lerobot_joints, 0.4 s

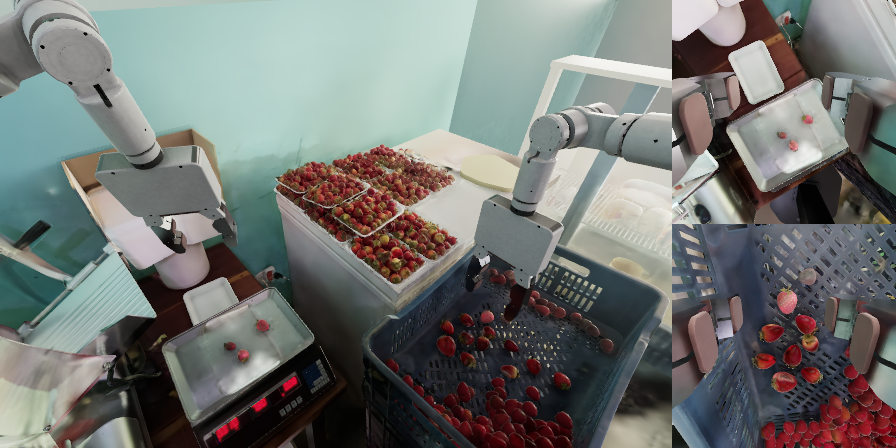R joints 12 76 -37 -42 120 80 78, 593 -395 204, -2 -7 -100, -85 -52 5, 101. L joints -19 65 -6 -78 95 -96 118, 603 301 392, 37 5 -93, 14 -99 0, 102. Torso joints 362. Base. Camera 60 0 874, 78 1 -62, 1 -100 -1
{"right_j1.pos": 11.9, "right_j2.pos": 76.3, "right_j3.pos": -36.5, "right_j4.pos": -41.8, "right_j5.pos": 120.4, "right_j6.pos": 80.1, "right_j7.pos": 77.6, "right_grip.pos": 100, "left_j1.pos": -19.2, "left_j2.pos": 64.7, "left_j3.pos": -6.1, "left_j4.pos": -78.1, "left_j5.pos": 94.8, "left_j6.pos": -96.3, "left_j7.pos": 118.2, "left_grip.pos": 100, "t1.pos": 361.7, "forward.pos": 0.0, "left.pos": 0.0, "turn_left.pos": 0.0}

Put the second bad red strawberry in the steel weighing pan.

{"right_j1.pos": 11.9, "right_j2.pos": 75.1, "right_j3.pos": -37.4, "right_j4.pos": -44.6, "right_j5.pos": 120.4, "right_j6.pos": 77.7, "right_j7.pos": 83.7, "right_grip.pos": 85, "left_j1.pos": -19.2, "left_j2.pos": 64.7, "left_j3.pos": -6.1, "left_j4.pos": -78.1, "left_j5.pos": 94.8, "left_j6.pos": -96.3, "left_j7.pos": 118.2, "left_grip.pos": 99, "t1.pos": 361.7, "forward.pos": 0.0, "left.pos": 0.0, "turn_left.pos": 0.1}
